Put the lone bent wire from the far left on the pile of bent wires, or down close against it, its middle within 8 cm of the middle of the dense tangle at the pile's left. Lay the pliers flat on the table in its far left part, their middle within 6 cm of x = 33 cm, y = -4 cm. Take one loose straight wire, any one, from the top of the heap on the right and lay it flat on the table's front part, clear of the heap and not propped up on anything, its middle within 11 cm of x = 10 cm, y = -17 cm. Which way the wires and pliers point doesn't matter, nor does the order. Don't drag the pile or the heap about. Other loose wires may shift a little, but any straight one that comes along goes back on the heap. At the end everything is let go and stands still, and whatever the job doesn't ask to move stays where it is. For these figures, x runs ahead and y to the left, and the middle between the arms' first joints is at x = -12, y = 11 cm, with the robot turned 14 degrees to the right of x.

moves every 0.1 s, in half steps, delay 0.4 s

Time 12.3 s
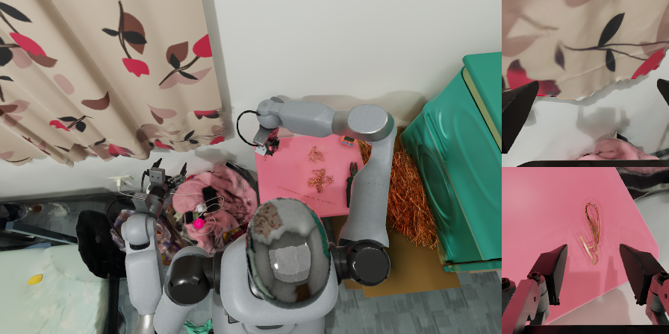C568 R511789383500600501413499549048e578669343 L420744355519529594598496481099e421752201

R498510500
R500504500
R502504500
R502504500
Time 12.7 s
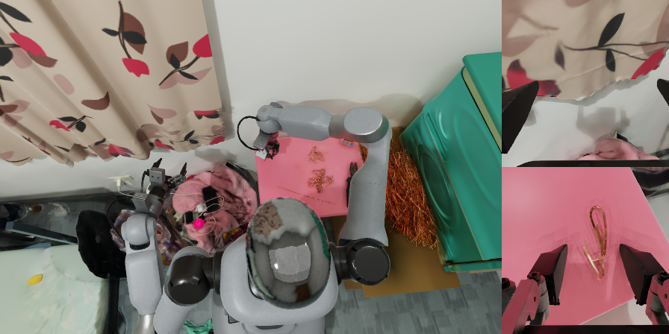C568 R512796383501600501413500549048e578674344 L420744355519529594598496481099e421752201

R502504500
R502504500
R502504498
R502504498
R502504498
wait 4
R502504498500502500460
R502504498500502500460
R504504496498500500462
R504502496498500500481
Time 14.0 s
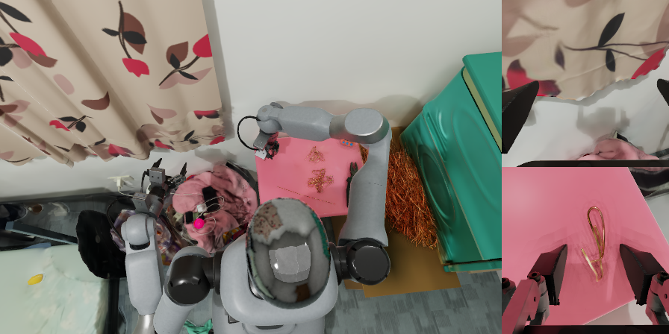C568 R511796383501600501413500550048e578675344 L420744355519529594598496481099e421752201

R504502496498500500482
R502502496500500498482
R502502496
R506480494
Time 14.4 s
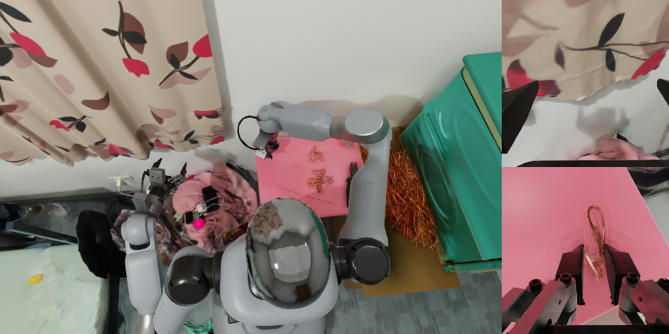C568 R511796384500600502413499550019e579675344 L420744355519529594598496481099e421752201

R511460489
R510442495
R506436498
R500458500e520486493
R496480502e512498497
